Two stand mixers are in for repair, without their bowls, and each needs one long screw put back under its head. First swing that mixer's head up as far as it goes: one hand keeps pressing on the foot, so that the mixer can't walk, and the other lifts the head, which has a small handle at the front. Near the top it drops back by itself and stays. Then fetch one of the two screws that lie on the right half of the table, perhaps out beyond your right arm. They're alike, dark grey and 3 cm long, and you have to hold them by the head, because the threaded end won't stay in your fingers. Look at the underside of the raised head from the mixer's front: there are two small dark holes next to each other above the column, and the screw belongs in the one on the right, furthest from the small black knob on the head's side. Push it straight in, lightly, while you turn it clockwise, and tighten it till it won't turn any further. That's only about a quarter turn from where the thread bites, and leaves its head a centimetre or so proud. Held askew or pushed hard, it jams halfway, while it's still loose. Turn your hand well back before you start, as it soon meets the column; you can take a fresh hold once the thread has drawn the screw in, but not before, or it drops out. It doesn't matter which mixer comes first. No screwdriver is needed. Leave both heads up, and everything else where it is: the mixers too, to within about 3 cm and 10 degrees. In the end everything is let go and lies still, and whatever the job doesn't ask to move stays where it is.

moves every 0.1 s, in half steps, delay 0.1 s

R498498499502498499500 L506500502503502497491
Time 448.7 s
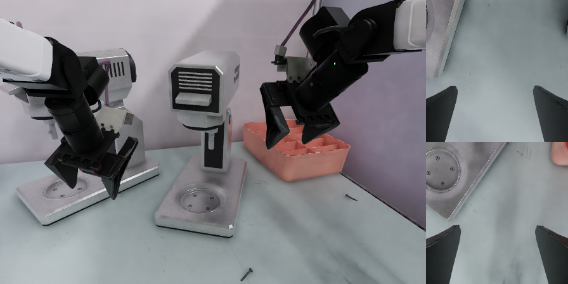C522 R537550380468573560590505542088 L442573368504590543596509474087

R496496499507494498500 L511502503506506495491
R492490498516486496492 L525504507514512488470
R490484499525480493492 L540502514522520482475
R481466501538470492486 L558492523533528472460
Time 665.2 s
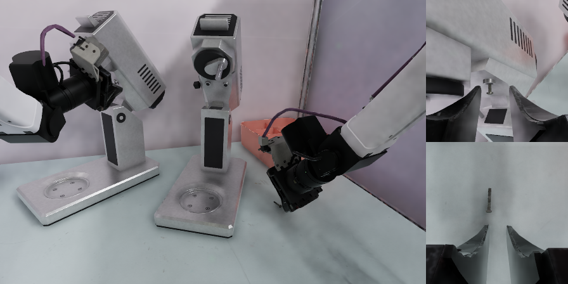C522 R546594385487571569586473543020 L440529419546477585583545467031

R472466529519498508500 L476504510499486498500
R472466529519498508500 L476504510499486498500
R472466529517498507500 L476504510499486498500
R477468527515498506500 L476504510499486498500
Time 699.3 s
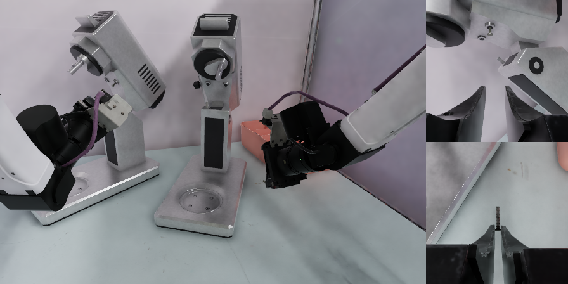C522 R533581392475553581595497532007 L433541403516466593565574516020

R443398545544528542494
R445396546544528542494
R443392544543528544494
R446388542545528547494
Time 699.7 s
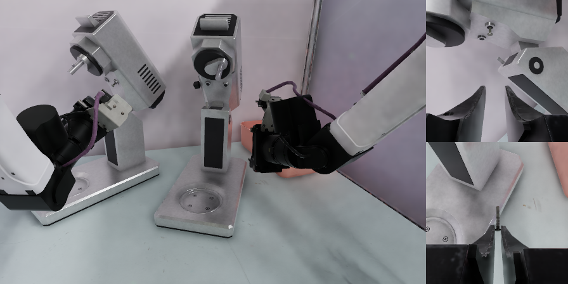C522 R523569397475532591597507524007 L433541403516466593565574516020

R451386540545530547494
R453386538542530548494
R458388535540528547494
R461390532540528549494
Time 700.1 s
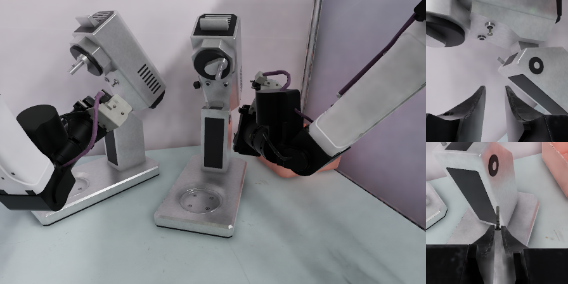C522 R514556402480510597596522518007 L433541403516466593565574516020

R472402529535524544494
R479414527530522540494
R490432526521516529494
R496444526514512523494
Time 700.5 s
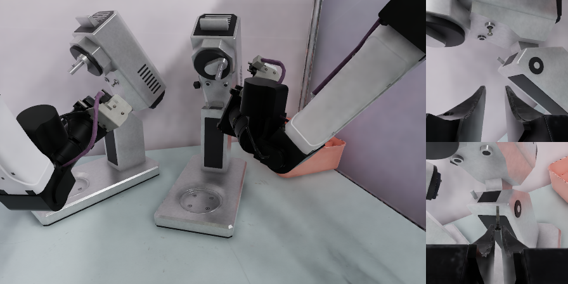C522 R508543407489490599592536514007 L433541403516466593565574516020

R501460523506508514494
R503474524502506507494
R503484524
R505494525
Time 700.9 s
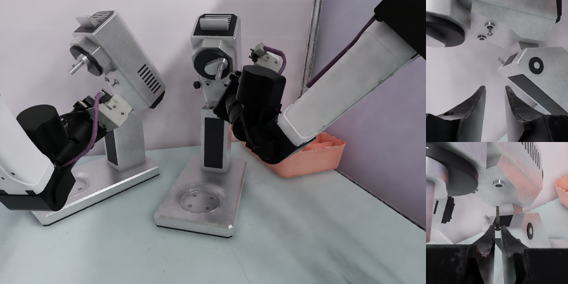C522 R507535410493483598589543514007 L433541403516466593565574516020

R508504523494504498494
R508510521492504498494
R504516516493502496494
R503516511493502496494
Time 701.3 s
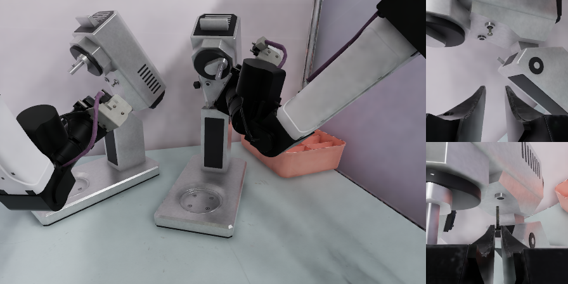C522 R508532412494482598589544513007 L433541403516466593565574516020

R503518511495500496494
R503516509495500496494
R502516509495500496494
R500516508495500496494
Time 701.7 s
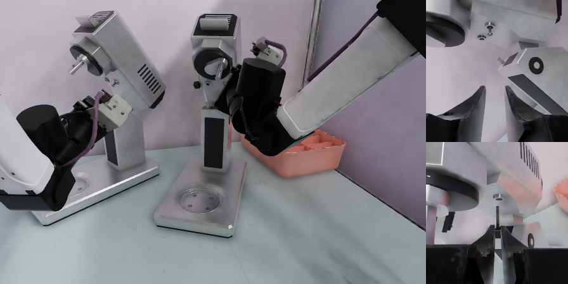C522 R508532412495482598589544513007 L433541403516466593565574516020

R496512505
R495506503
hold
R500496500
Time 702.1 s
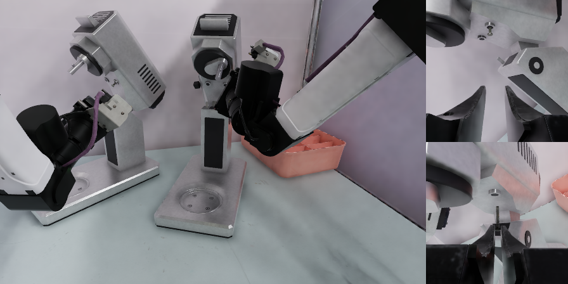C522 R508535413494485599590542511007 L433541403516466593565574516020

R500496500
R500496500
R500496500
R501496498
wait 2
R502496501
R504496501
R508496502
R509494505
R508490507
R506490508
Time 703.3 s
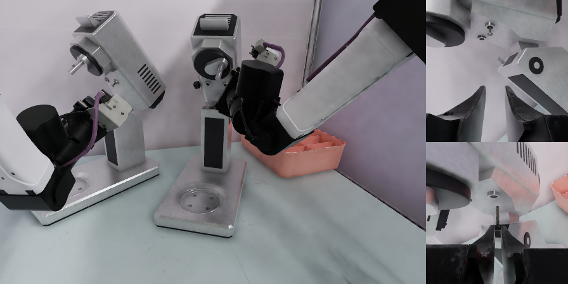C522 R509535414495485599590542511007 L433541403516466593565574516020

R502488507
R502486509
R502486509
R503488509
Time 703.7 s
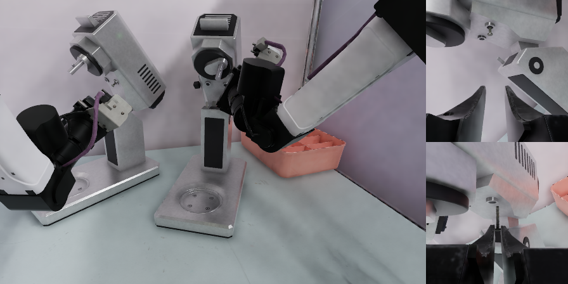C522 R509533415495484599590543511007 L433541403516466593565574516020

R502490507
R501490504
R499492502
R499492502
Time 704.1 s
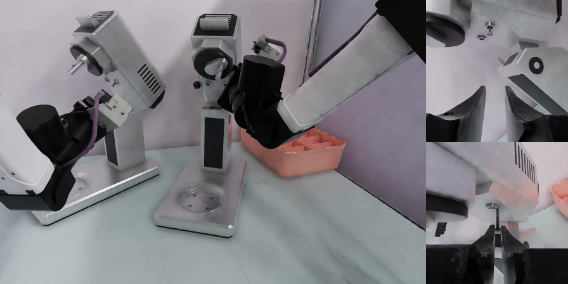C522 R509533416495485599590543511007 L433541403516466593565574516020

R500494500
R502492501
R502494501
R502494501
R502494501
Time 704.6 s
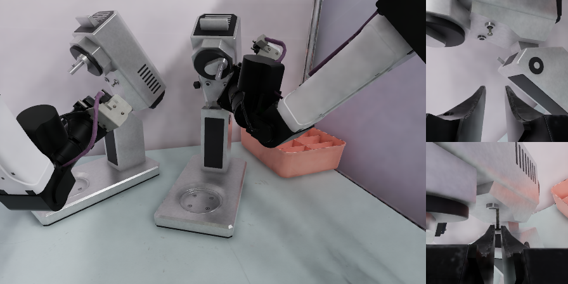C522 R509533417494485599590542512007 L433541403516466593565574516020

R501492498
R501492498
R501492498
R501492498
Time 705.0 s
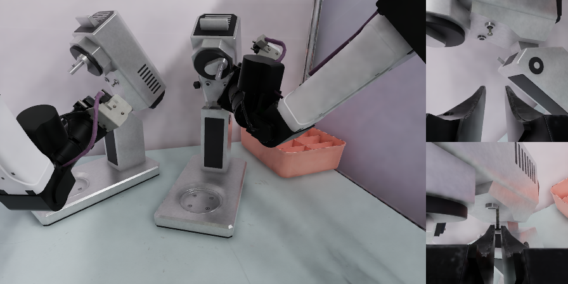C522 R509533417494485599590542511007 L433541403516466593565574516020

R501492498
R501492498
R501492498
R501492498
R501494498
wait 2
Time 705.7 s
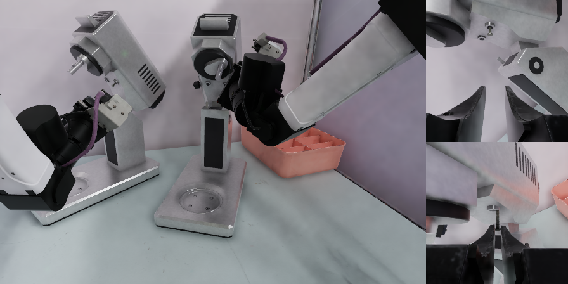C522 R510532417494485599590543512007 L433541403516466593565574516020

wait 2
R498500499
R498498501
R498496501
R498494501
R498496501500500500494
R498496501
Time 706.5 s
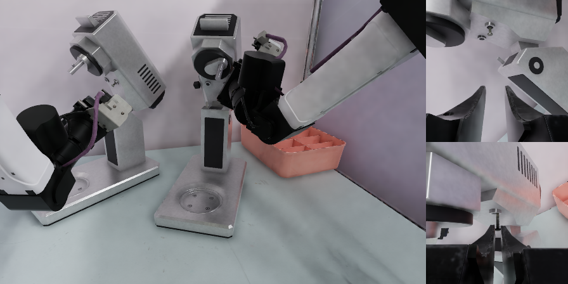C522 R509531417494484599589543512007 L433541403516466593565574516020

R498494501502500501494
R498492501
R498492501
R498490501
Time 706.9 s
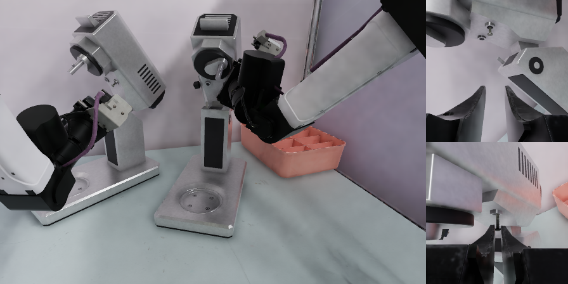C522 R509530417494484599589543512007 L433541403516466593565574516020

R499492504
R500492506
R502492509
R502494509500502500494
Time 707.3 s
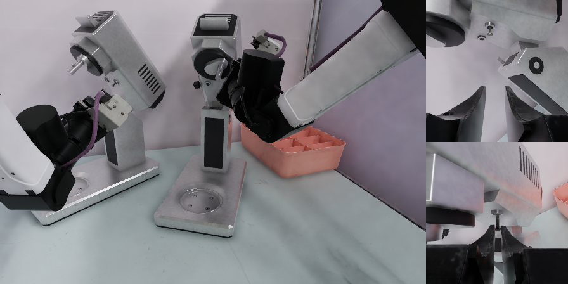C522 R509530417494485599590543512007 L433541403516466593565574516020

R502492509
R504494507
R504492507
R505492506
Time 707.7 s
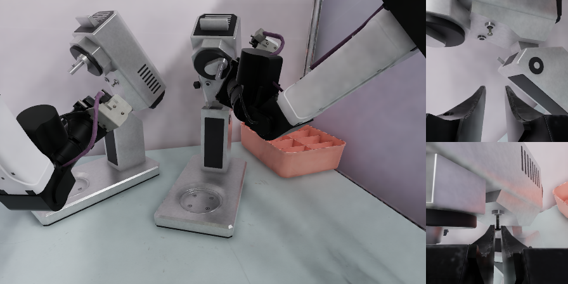C522 R508530417494486599590542512007 L433541403516466593565574516020

R505492506
R505494506
R505492506
R505492506
R503492505
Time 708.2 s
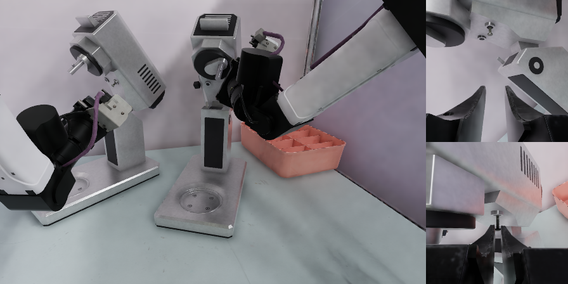C522 R509530418494486599590542512007 L433541403516466593565574516020

R503492503
R503494503
R504494501
R502494501
R502494501
R502494501504502499494
R502494501504504495494
R502494501503506490494
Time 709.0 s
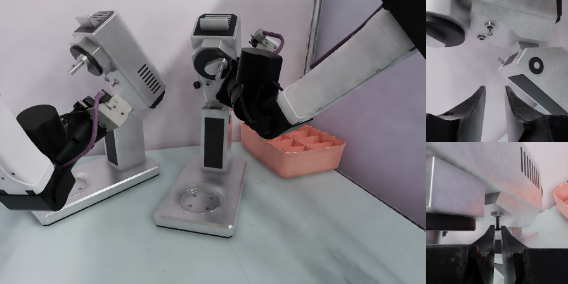C522 R509530418494486599590541512007 L433541403516466593565574516020

R502494501502508486494
R502494501503508484494
R502494501501510484494
R500494500502508488494
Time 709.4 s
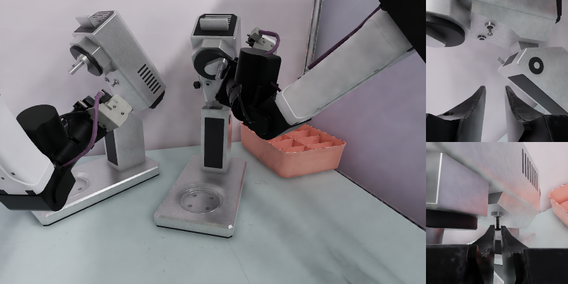C522 R509530418495485599593536511007 L433541403516466593565574516020

R502494501500506492494
R502494501502504494494
R502494501
R500494500
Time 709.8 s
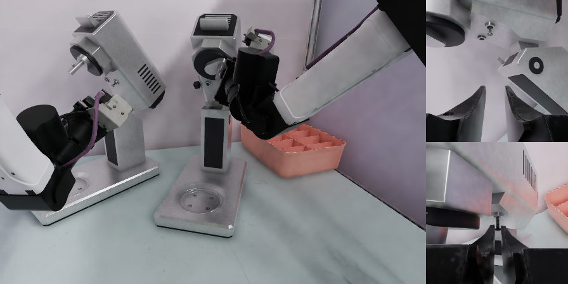C522 R509530418495485599594533509007 L433541403516466593565574516020

R500494500
R500494500
R502494501
R501496498
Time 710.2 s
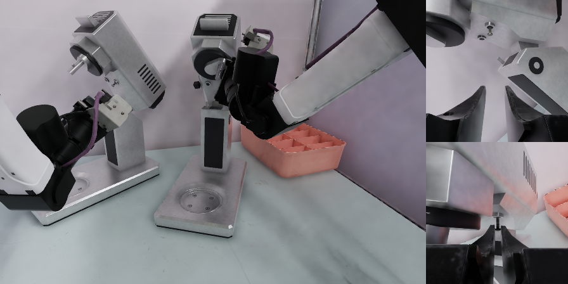C522 R509530418496485599595531509007 L433541403516466593565574516020

R501496498
R501496498
R501496498501502504494
R502496499500502508494
R502496499500500515494
R504496499501496523494
R504496499503490532494
R506496500505482539494
R509496498508476544494
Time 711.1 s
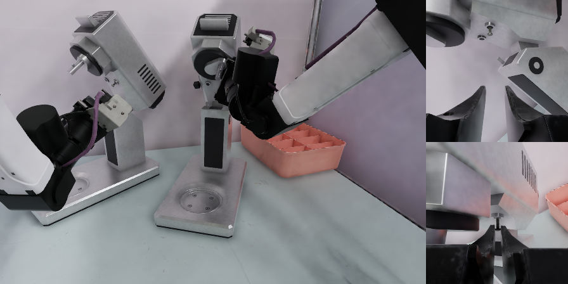C522 R509530419496485599592537509007 L433541403516466593565574516020

R507498498510470545494
R507498498510468543494
R507498498511466541494
R507498498511466541494
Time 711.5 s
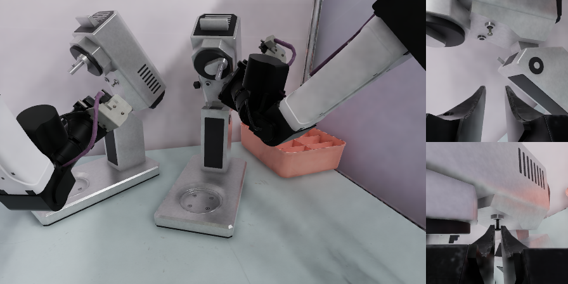C522 R509530419489481598582553520007 L433541403516466593565574516020

R507498498511466541494
R507498498511468541494
R507498498511468541494
R507498498511468541494
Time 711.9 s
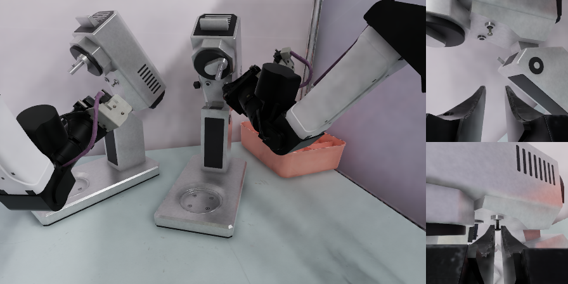C522 R509530419481474595568566532007 L433541403516466593565574516020

R507498498511466541494
R507498498509466540494
R507498498508466542494
R506496495506470537494
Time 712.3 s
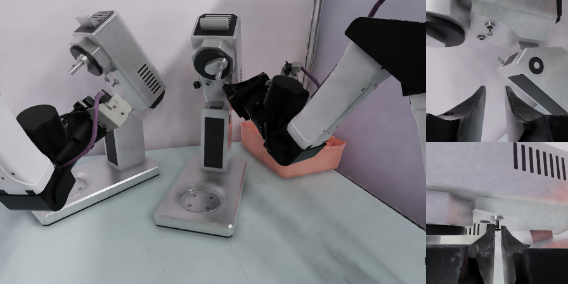C522 R510531420473465590550574544007 L433541403516466593565574516020

R506496495502472534494
R506494495500478527494
R506494495499482523494
R506492495499490516494
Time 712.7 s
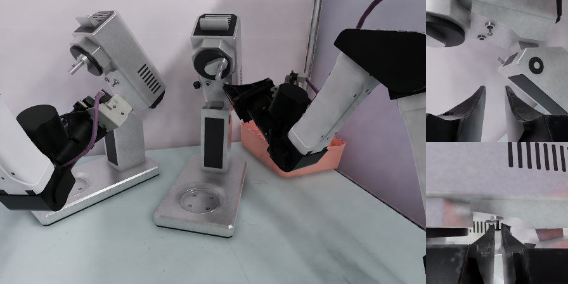C522 R510531420467461586534580549007 L433541403516466593565574516020

R506494495501494511494
R506494495502496509494
R506494495502498507494
R506494495503498505494
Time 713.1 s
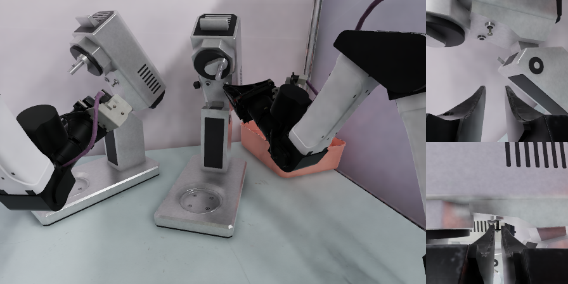C522 R510531420466461586529582549007 L433541403516466593565574516020

R506494495503500505494
R506494495
R506494495
R506492495
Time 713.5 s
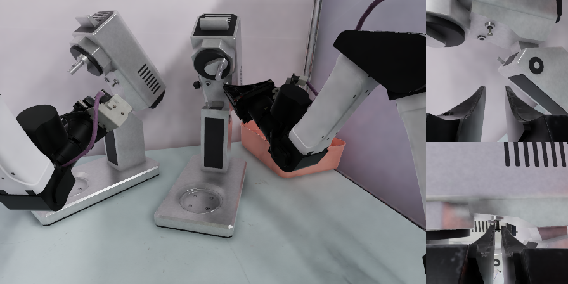C522 R510531420466461585528583549007 L433541403516466593565574516020

R506492495
R506492495
R506492495
R506492495
R506492495
R506492495
R506492495
R506492495
R506492495
R506492495
R506492495
R506492495
R506492495
R506492495
R506492495
R506492495
R506492495506500502514
R506492495506500502514
R504492495506500502513
